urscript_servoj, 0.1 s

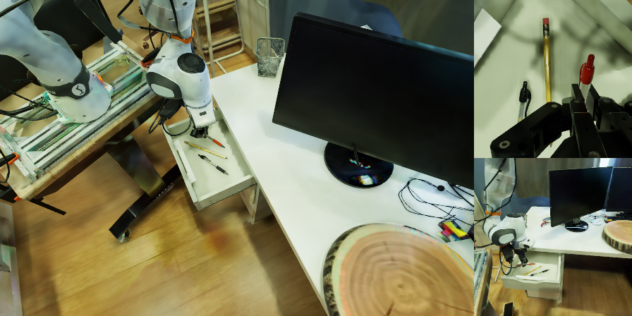R joints 38 47 6 -148 18 195 9, 226 -257 -84, -1 1 -100, 96 29 -1, 10. Camera -67 -695 733, 33 31 -89, 67 -74 -1
servoj([0.6643, 0.8169, 0.1128, -2.5890, 0.3157, 3.3988, 0.1547])
rq_move(225)

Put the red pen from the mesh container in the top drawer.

servoj([0.6563, 0.8927, 0.1068, -2.5320, 0.2984, 3.4236, 0.1420])
rq_move(255)
